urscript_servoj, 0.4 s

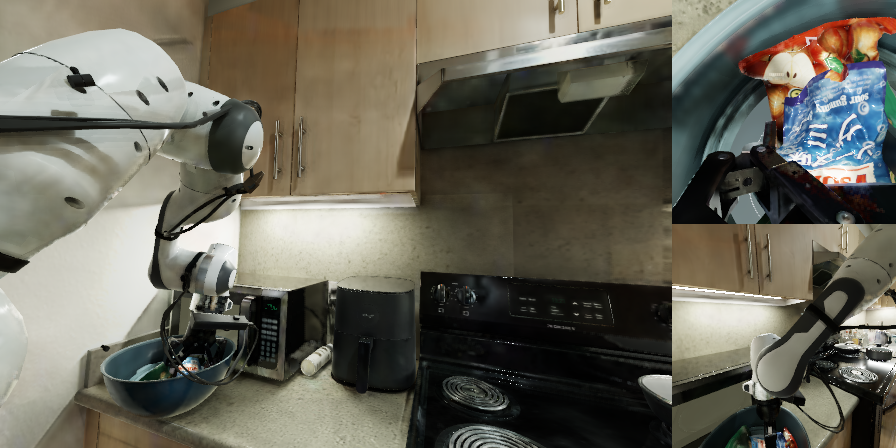R joints 0 33 30 -113 -10 136 -30, 503 301 69, -17 8 -98, -89 42 19, 72. Camera -25 -299 424, 93 37 7, 37 -93 3
servoj([-0.0081, 0.5820, 0.5200, -1.9645, -0.1699, 2.3709, -0.5305])
rq_move(47)

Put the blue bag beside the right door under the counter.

servoj([0.0076, 0.5699, 0.5019, -1.9884, -0.2014, 2.4066, -0.4870])
rq_move(163)
